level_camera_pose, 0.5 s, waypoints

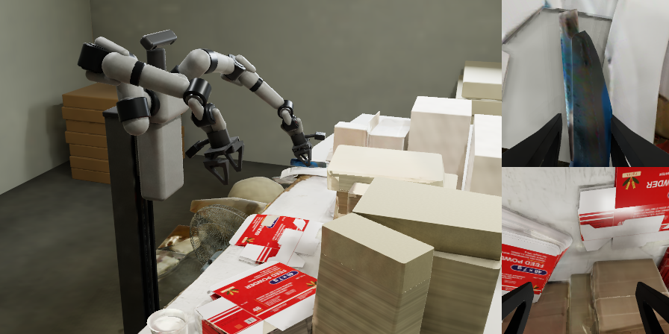R -54 567 1496, 30 95 -2, 37 -10 92, 85. L 240 807 2268, 39 92 -8, -20 0 -98, 38. Camera 841, 0 34 94, 100 0 0
R487642624530595498537490592085 L560702817539592492480500402038

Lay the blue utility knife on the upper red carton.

R487642624530595498537490592086 L557696818542591492481500402000
